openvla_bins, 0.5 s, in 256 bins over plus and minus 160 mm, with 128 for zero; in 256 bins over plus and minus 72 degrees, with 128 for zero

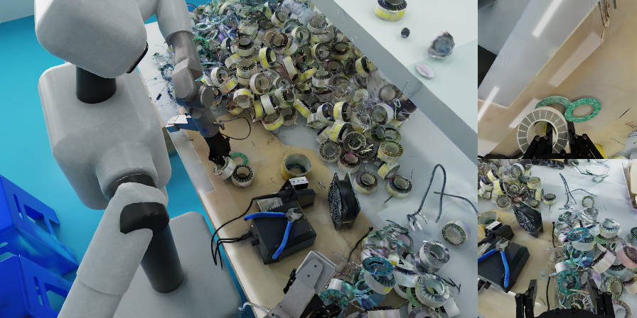R 154 249 762, 56 -12 82, 72 56 -41, 70. L -40 5 1205, 29 61 74, 41 -78 48, 20. Camera 1018, 0 -60 -80

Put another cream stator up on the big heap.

128 128 128 128 128 128 255 128 128 127 128 128 128 0
